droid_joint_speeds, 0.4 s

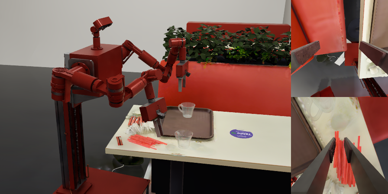R joints -9 78 15 -87 64 101 86, 441 -197 56, 28 -7 -96, -27 -96 -1, 18. L joints -139 -71 114 -113 -56 141 -53, 400 408 107, 3 -2 -100, 0 -100 2, 94. Camera 902 -1677 818, -32 88 -34, 94 34 0

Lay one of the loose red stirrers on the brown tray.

[0.00, 0.00, 0.00, 0.01, -0.01, 0.02, 0.03, 0.82, 0.00, 0.00, 0.00, 0.00, 0.00, 0.00, 0.00, 0.00]
